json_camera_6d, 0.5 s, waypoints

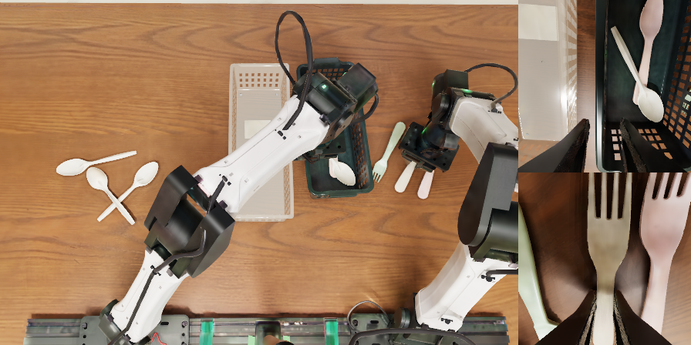R 333 -22 936, -2 34 94, 85 50 -16, 15. L 98 -45 833, 3 18 98, 100 -9 -1, 29. Camera 888, 1 -32 -95
{"right": {"position": [0.333, -0.022, 0.936], "rotation": [0.525, -0.796, 0.302, 0.851, 0.499, -0.163], "gripper": 0.015}, "left": {"position": [0.098, -0.045, 0.833], "rotation": [-0.084, -0.981, 0.177, 0.996, -0.087, -0.012], "gripper": 0.029}}

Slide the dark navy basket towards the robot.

{"right": {"position": [0.333, -0.022, 0.936], "rotation": [0.525, -0.796, 0.302, 0.851, 0.498, -0.164], "gripper": 0.000}, "left": {"position": [0.094, -0.043, 0.838], "rotation": [-0.063, -0.979, 0.196, 0.998, -0.064, 0.005], "gripper": 0.028}}
